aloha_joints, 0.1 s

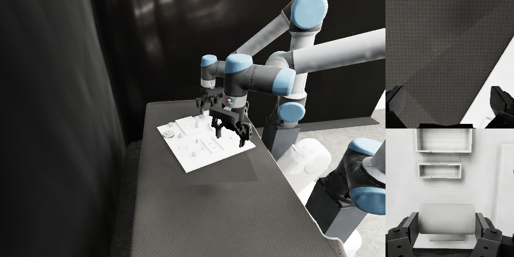R joints -208 -85 128 -134 -90 -136, 436 -328 76, 0 0 -100, 95 32 0, 54. L joints -213 -92 113 -111 -90 -78, 449 119 207, 0 0 -100, 71 -70 0, 85. Camera 672 709 696, -12 -81 -57, -99 15 -1
[-3.716, -1.608, 1.977, -1.932, -1.571, -1.366, 1.00, -3.624, -1.477, 2.242, -2.335, -1.574, -2.373, 0.64]

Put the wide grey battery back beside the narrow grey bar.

[-3.716, -1.608, 1.977, -1.932, -1.571, -1.366, 1.00, -3.629, -1.473, 2.241, -2.333, -1.575, -2.378, 0.17]
